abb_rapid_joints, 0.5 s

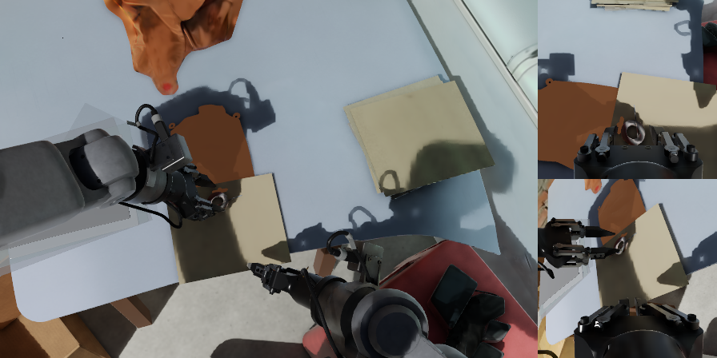R joints -42 47 -10 125 122 -27 52, 401 25 60, 38 64 -67, 5 -74 -67, 8. L joints 124 56 -62 -96 -94 15 17, 522 100 35, 21 -44 -87, -90 -44 0, 46. Camera 137 -20 1106, 37 3 -93, 8 -100 0
T_ROB_R: MoveAbsJ [-41.9,47.2,-10.5,124.9,122.3,-26.6,52.3], vmax, fine, tool0;
T_ROB_R: g_MoveTo 8.3;
T_ROB_L: MoveAbsJ [124.0,56.0,-61.7,-96.5,-93.6,15.2,16.8], vmax, fine, tool0;
T_ROB_L: g_MoveTo 45.5;

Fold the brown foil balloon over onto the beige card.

T_ROB_R: MoveAbsJ [-37.0,49.7,-14.6,119.5,121.6,-26.1,50.7], vmax, fine, tool0;
T_ROB_R: g_MoveTo 7.3;
T_ROB_L: MoveAbsJ [130.6,67.2,-62.3,-66.0,-88.9,15.8,42.6], vmax, fine, tool0;
T_ROB_L: g_MoveTo 34.1;
